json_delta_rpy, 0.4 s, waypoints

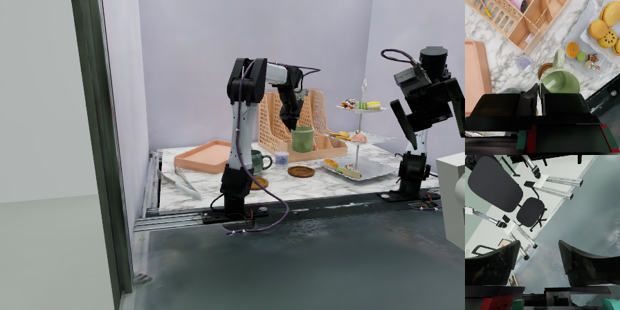R -282 -91 297, -76 56 -34, 65 61 -45, 88. L 320 -4 182, 46 -44 -77, -67 -74 3, 7. Camera -875 492 478, 93 -19 -30, -20 -98 0

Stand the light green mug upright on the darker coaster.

{"right": {"rotation": {"roll": 0.0, "pitch": 0.0, "yaw": 0.1}}, "left": {"position": {"x": 17.0, "y": -12.3, "z": -65.4}, "rotation": {"roll": -0.4, "pitch": -1.8, "yaw": 3.0}, "grip": 0.00}}
